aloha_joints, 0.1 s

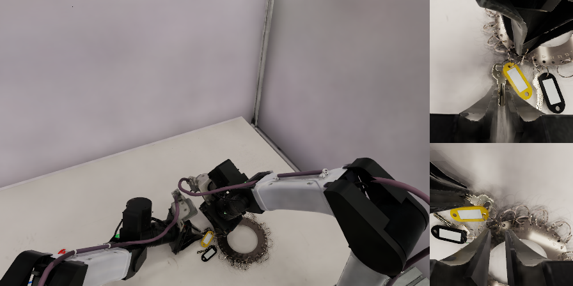R joints 17 95 52 -18 -6 -9, 333 -196 34, 44 24 -87, 45 -89 -2, 19. L joints -40 135 78 33 46 17, 351 -139 23, 0 -94 -33, -100 0 2, 6. Camera -33 0 714, 67 -33 -66, -44 -90 0
[-0.704, 2.348, 1.362, 0.568, 0.809, 0.289, 0.07, 0.288, 1.658, 0.905, -0.316, -0.107, -0.151, 0.21]

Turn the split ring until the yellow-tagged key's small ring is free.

[-0.703, 2.351, 1.361, 0.573, 0.823, 0.291, 0.00, 0.315, 1.788, 1.160, -0.655, -0.054, -0.158, 0.22]
